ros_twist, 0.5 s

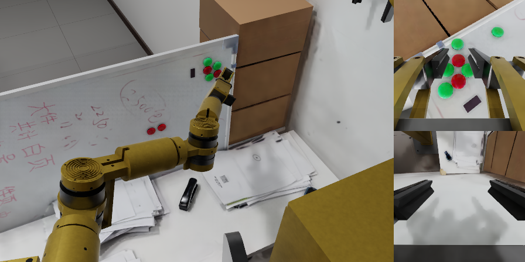R 485 -435 622, 0 -1 -100, 100 -1 0, 91. L 660 -115 395, 77 -53 -36, 0 57 -82, 35. Camera -130 330 1084, 64 -29 -71, -42 -91 0

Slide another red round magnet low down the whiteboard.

right_twist: {linear: {x: 0.000, y: 0.000, z: 0.000}, angular: {x: 0.00, y: 0.00, z: 0.00}}
right_gripper: {position: 0.091}
left_twist: {linear: {x: 0.021, y: -0.003, z: -0.002}, angular: {x: 0.00, y: 0.00, z: 0.00}}
left_gripper: {position: 0.036}
